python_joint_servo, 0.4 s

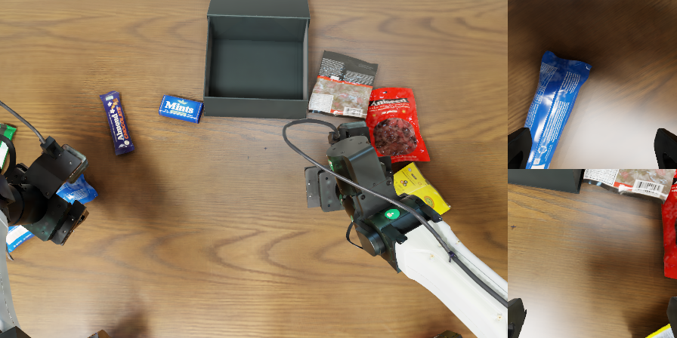R joints 29 78 42 -17 13 16, 318 -121 102, 62 8 -78, 14 -99 1, 90. L joints 27 79 56 -57 17 60, 256 330 118, 30 -16 -94, -55 -83 -3, 78. Camera 32 27 901, 34 0 -94, 0 -100 0
right.servo_j([0.499, 1.369, 0.732, -0.302, 0.223, 0.281])
right.gripper.move(0.090)
left.servo_j([0.469, 1.378, 0.979, -0.987, 0.298, 1.051])
left.gripper.move(0.078)

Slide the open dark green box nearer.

right.servo_j([0.535, 1.913, 1.474, -0.614, 0.214, 0.458])
left.servo_j([0.394, 1.710, 1.305, -1.169, 0.013, 1.349])
left.gripper.move(0.076)
